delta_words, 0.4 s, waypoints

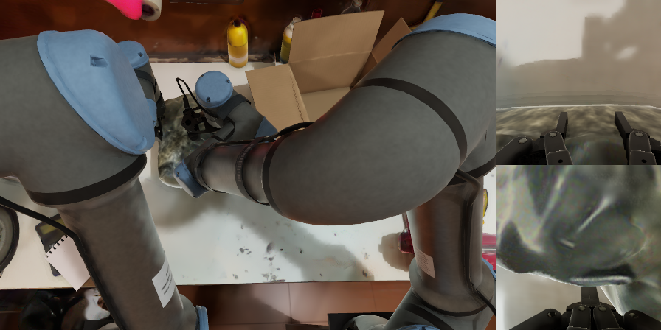R -46 809 489, 5 97 22, -25 -21 95, 1. L -245 820 508, 0 100 0, -3 0 100, 45. Camera 908, 1 90 44, 100 -2 0

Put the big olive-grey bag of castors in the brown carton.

R left 6 down 9 tipleft 1 close 1 L right 5 down 10 near 1 tipright 1 open 1
